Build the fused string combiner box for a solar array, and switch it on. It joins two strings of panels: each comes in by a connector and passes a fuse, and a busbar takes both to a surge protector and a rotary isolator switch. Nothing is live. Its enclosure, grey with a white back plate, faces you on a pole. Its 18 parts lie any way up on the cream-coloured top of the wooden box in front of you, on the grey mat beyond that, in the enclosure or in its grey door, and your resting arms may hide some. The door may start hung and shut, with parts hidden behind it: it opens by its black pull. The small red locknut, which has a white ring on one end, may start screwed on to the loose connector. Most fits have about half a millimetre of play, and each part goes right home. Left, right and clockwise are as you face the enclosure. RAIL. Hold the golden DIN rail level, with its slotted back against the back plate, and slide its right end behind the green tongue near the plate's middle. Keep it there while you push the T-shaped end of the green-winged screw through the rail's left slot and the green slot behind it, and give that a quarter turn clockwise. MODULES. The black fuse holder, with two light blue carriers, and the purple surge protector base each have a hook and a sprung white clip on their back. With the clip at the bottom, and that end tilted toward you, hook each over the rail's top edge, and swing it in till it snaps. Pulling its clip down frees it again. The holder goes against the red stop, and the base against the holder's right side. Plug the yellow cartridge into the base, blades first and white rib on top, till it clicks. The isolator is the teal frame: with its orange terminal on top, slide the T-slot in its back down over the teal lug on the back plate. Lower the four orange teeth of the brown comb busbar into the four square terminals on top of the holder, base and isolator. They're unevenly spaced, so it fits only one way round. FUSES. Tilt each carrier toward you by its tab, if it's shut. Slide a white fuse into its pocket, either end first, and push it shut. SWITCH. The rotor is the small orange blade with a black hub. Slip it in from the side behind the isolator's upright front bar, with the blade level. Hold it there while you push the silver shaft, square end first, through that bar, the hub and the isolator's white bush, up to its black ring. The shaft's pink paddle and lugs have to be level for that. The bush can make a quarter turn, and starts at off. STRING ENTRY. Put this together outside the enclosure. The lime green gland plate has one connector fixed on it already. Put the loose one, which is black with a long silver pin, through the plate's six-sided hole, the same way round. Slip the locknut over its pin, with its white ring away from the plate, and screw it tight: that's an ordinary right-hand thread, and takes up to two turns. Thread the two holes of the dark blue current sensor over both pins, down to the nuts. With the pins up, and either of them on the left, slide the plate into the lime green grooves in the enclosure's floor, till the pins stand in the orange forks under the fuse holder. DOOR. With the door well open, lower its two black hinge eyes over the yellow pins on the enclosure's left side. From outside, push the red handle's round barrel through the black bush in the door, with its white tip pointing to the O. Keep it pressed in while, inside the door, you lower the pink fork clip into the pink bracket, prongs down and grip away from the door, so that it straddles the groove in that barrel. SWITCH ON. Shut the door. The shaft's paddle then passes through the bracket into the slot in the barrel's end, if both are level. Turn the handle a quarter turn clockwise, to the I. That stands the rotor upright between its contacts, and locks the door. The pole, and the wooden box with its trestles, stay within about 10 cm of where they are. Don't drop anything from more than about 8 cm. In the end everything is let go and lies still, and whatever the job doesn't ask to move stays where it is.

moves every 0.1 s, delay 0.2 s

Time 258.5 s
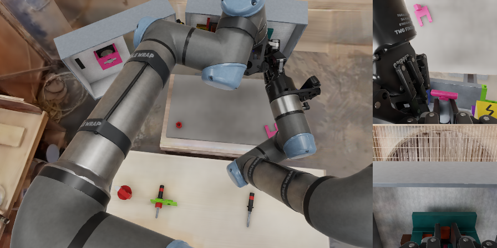C569 R552665374482499598501600502017 L543665363529593523405526515015

L501501503
L501501503
L501500502
L501501502
L501501502
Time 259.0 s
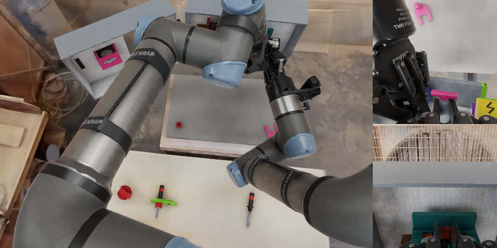C569 R552665374482499598501600502017 L544665364529593523405526515015

L501501503
L500500500
hold
L500500499
hold
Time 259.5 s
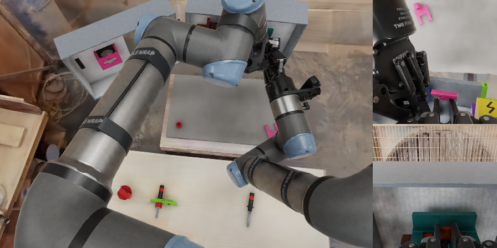C569 R552665374482499598501600502017 L544665364529593523405526515015

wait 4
L500500500
hold
L500499500
L500499501
hold
L500499502
L500499502
L500499502
L500499502
L500499502
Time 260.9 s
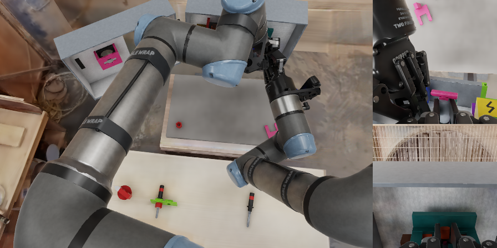C569 R552665374482499598501600502017 L544665364529593523405526515015

L500499502
L500499502
L500499502
L500500502
L500500502
L500500502
L500500502
L500499502500500500514
L500499502500500500508
L500499502500500500508
L500499502500500500508
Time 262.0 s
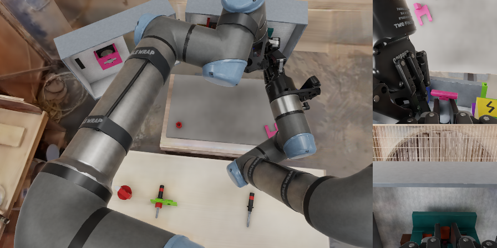C569 R552665374482499598501600502017 L544665364529593523405526515015

L500500501500500500505
hold
hold
hold
hold
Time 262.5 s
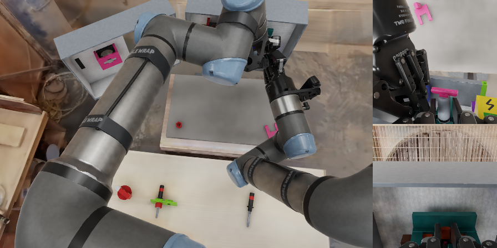C569 R552665374482499598501600502017 L544665365529593523405526515023

hold
R501500494 L499497499
R502500489 L498493499
R504500473 L496486497
R506499459 L494478495
R507503446499502502500 L491469494
R508507437497504504500 L489463492
R505520433492512512523 L487461491501499499500
R502531431487518518523 L486461490500498499500
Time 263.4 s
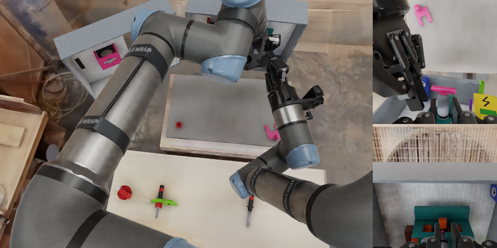C569 R553666365483499598501600501017 L542661364529593522405526515023

R500537435485522522523 L480476485497492496500
R498539438484524524523 L475492481494486493500
R498538444484524522515 L466517474489477488500
R498535448485523521500 L459536468486469484500
R498532453487521519500 L452552463483462480521
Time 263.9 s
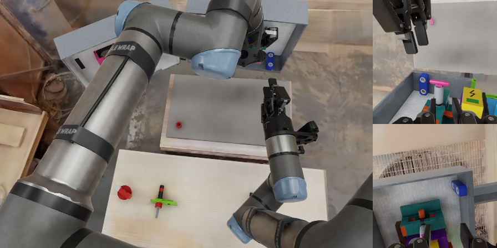C569 R553676344501513599480597488040 L537654359531593522405530507023

R498530456488520518500 L448561459480457478521
R498529458488519518500 L445567458479454477521
R498529459489518517500 L443569457478453476521
R498529460489518517500 L443571459478452475511
R498529460489518517500 L442571462478452475500
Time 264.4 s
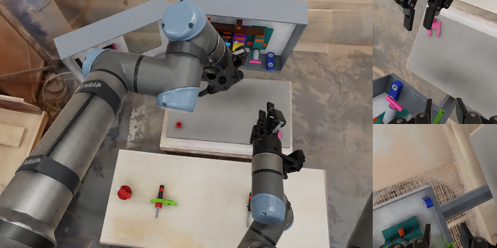C569 R553685332516528595460590480040 L524669349541589520417545467039

R498529459488518517500 L443571466477452475500
R498530459488519517500 L443571470477452475500
R498532456487519518500 L443571476477452475500
R498534454486520519500 L443573481477452475500
R497538449484523522500 L443573486477452475500
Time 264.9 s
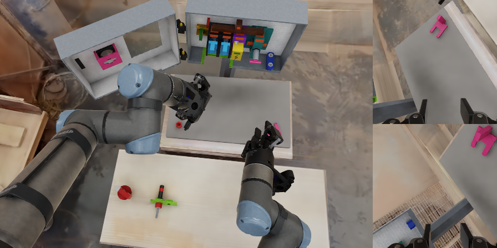C569 R551695319528545585439577479040 L505693338554581524463548420044

R497541444483525524500 L444573490477451475500
R495547436480529527500 L444573493477451475500
R493552429478532530500 L444573495477451475500
R492557422476535533500 L445571496478453476500
R491560417474537535500 L447569497479454476500
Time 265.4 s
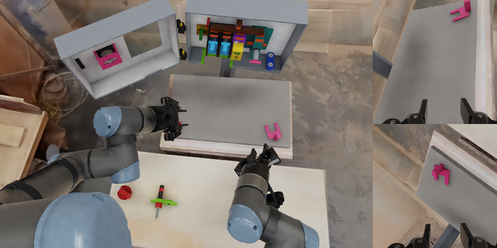C569 R551706305532565569420558483040 L490713335559574534514532406044

R490561416474537535500 L456557497482462480500
R490560416474537535500 L464546498486470484500
R491550430478531529500 L477530498490480489500
R492540444482525524500 L486518498494488493500
R495526463488517516500 L493510499497494496500
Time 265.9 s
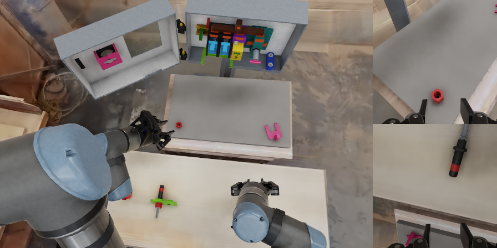C569 R548724281524590537403524505040 L475732334557568545557506418044

R497516477493510509500 L496505499499497498500
R498508488496506505500 L498502499
R499504494498503502500
R500502497
R500502499
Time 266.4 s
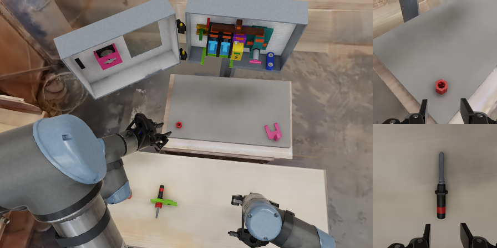C569 R547732269514597522403510520040 L472735334557567547564500423044

hold
hold
hold
L504503503
L507507505499500501500
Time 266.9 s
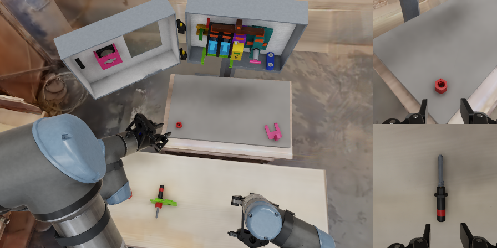C569 R547733269514597521403510521040 L472735334557567548564500423044

L515515511
L520522516499499501500
L525528520
L527532522
L525530521
L523527519
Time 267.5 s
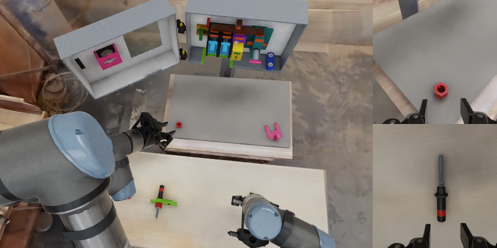C569 R547733269514597521403510521040 L477740337556568547564500423044

L517521515
L513516511
L508510507
L505506504
L503503503500500501460
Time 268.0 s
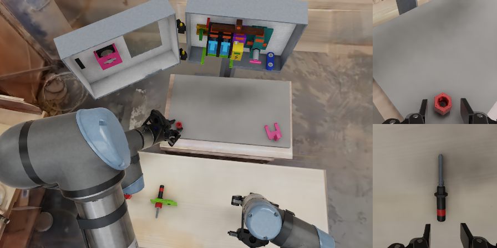C569 R547733269514597521403510521040 L483747342556568547564500424044

L501502502500500501460
L501501501500500501460
hold
L500501500500500500466
L500500500500500500478
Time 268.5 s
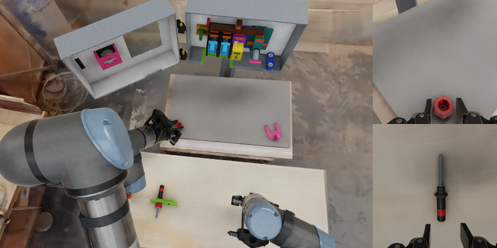C569 R547733269514597521403510521040 L484748343556568547564500424028

L500500500500499500478
L499500500500499500478
L499493500
L499486500
L498473496499501503490
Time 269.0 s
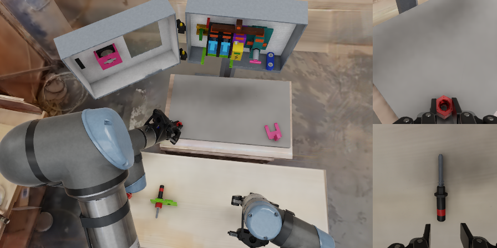C569 R547733269514597521403510521040 L484749343555568548565500424022

L496461493498503505490
L489465481495507517490
L482473469491511528490
L475484457488515539490
L470493448486518546490
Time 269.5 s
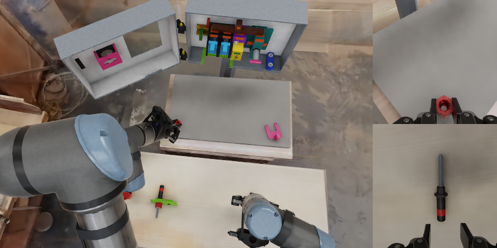C569 R547733269514597521403510521040 L483742341552572545563502423022

L467497443484520551490
L464499440483521553490
L463500439483522554490
L462499440483522555490
L462498441483522555490
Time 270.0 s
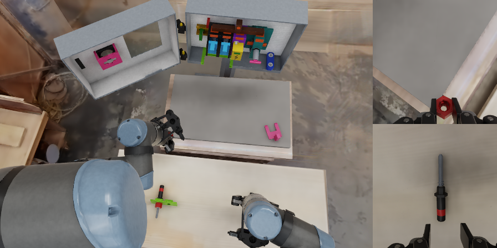C569 R547733269514597521403510521040 L475740327519595525544515411022

L462497442483522555490
L463497444484521554490
L464497446484521553490
L469505453486518546490
L474511460488516540490
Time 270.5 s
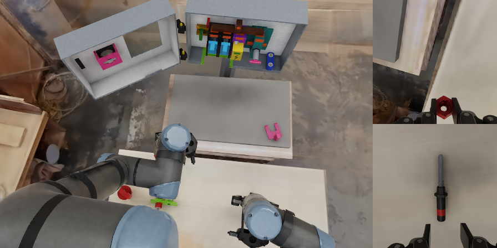C569 R547733269514597521403510521040 L464741308467594508514513402022

L482521473492511528490
L489529482495508518490
L494529490497504510490
L497527495498502505490
L498519497
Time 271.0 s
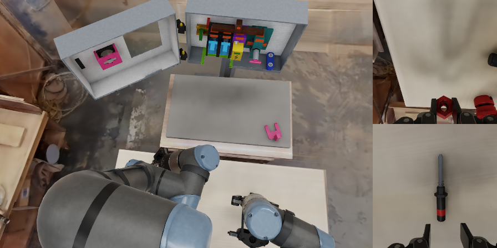C569 R547733269514597521403510521040 L457745297435576505496503400022

L499512499
L499507499
L500503499
L500502500
hold
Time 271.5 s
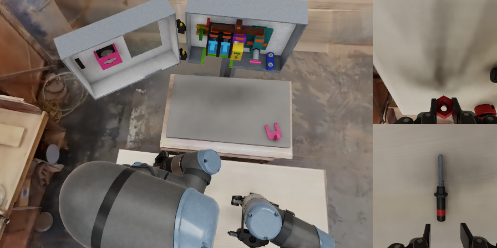C569 R547733269514597521403510521040 L456751296433574505495502400022

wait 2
L500501500
L500502500
L500503500
L500503500
L500503500
L499504500
L499504500
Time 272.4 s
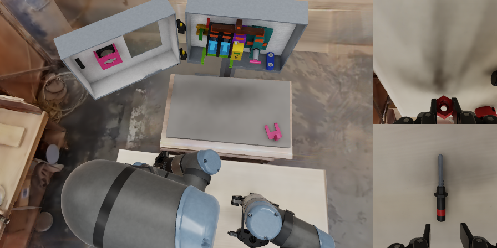C569 R547733269514597521403510521040 L456752296433574504495502400022

L499504500
L500504500
L500503500
L500503500
L500503500
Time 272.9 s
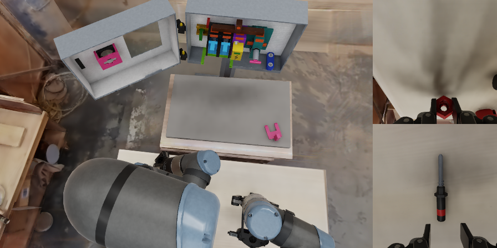C569 R547733269514597521403510521040 L456753296433574504495502400022

L500503500
L500502500
hold
L500500500
hold
L500499500
L501498499
L501497499
L501497498
L501497498
L501497499
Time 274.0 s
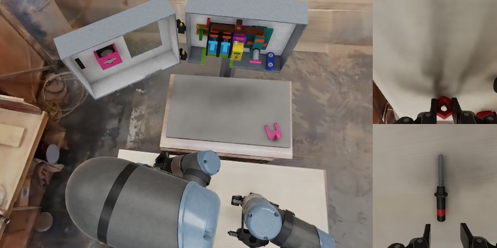C569 R547733269514597521403510521040 L456754296433574504495501400022

L500497499
L500498499
hold
hold
hold
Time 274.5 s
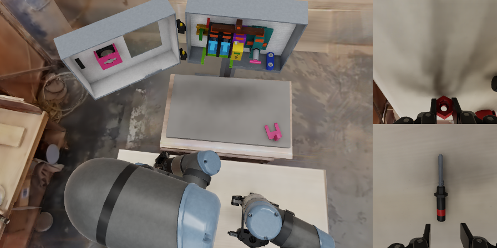C569 R547733269514597521403510521040 L456753296433574504495502400022

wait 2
L500500501500500500522
L500500501500500500522
L500500501500500500522
L500500501500500500522
L500500501500500500520
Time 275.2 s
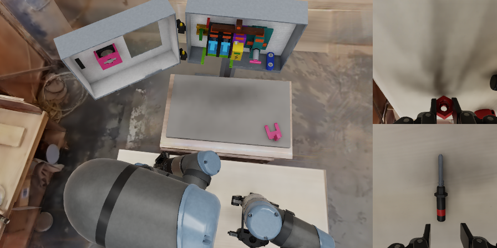C569 R547733269514597521403510521040 L456753296433574504495501400023

L500500501500500500505
hold
hold
hold
hold
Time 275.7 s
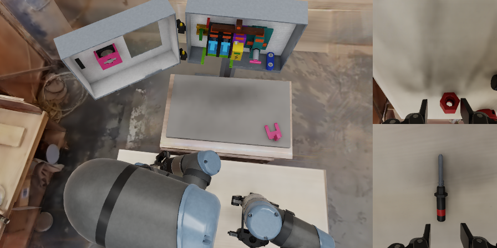C569 R547733269514597521403510521040 L457753296433574504495501400044

L504496499
L508492499
L518480498
L528470498
L531465492502495497500
L531462487504489495500
L522468477508477489487
L513474468511466484487
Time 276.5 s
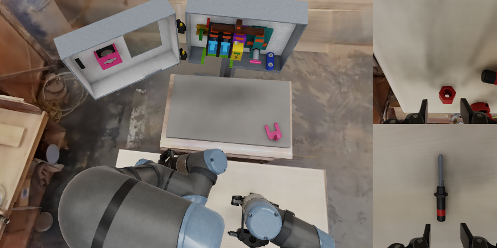C569 R547733269514597521403510521040 L462747295433574504496502400044

L505480461514458480487
L500485456515453478490
L498487454516450477495
L497488454516449476500
L497488454517448476500
